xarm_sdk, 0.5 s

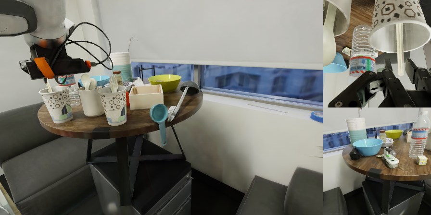R 300 39 150, 17 72 -67, -97 23 0, 28. Camera 72 -587 246, 74 55 -37, 58 -81 -5
arm.set_servo_cartesian([300.4, 38.5, 149.6, 180.0, 48.0, -103.2])
arm.set_gripper_position(272)

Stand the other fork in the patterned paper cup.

arm.set_servo_cartesian([291.7, 8.4, 242.3, 180.2, 47.9, -103.1])
arm.set_gripper_position(651)
